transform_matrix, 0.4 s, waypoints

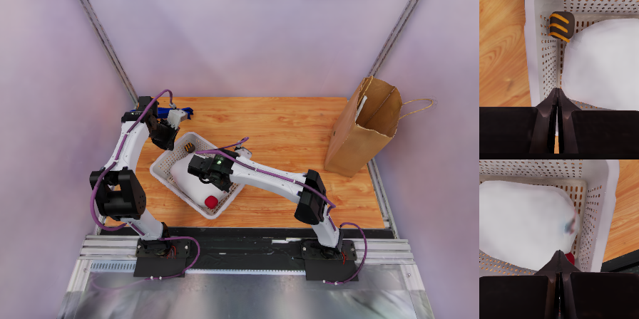R 205 84 160, 50 -7 -86, -54 -81 -24, 0. L 354 294 161, 37 -28 -89, -59 -81 1, 0. Camera -172 12 954, 51 1 -86, 1 -100 -1
right matrix: 0.683 -0.535 0.497 0.205 -0.581 -0.810 -0.073 0.084 0.442 -0.239 -0.865 0.160; gripper: 0.000
left matrix: 0.718 -0.589 0.370 0.354 -0.520 -0.808 -0.278 0.294 0.462 0.007 -0.887 0.161; gripper: 0.000

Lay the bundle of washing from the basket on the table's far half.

right matrix: 0.693 -0.538 0.479 0.200 -0.552 -0.824 -0.128 0.075 0.464 -0.176 -0.868 0.151
left matrix: 0.723 -0.584 0.370 0.354 -0.514 -0.812 -0.276 0.293 0.462 0.010 -0.887 0.161
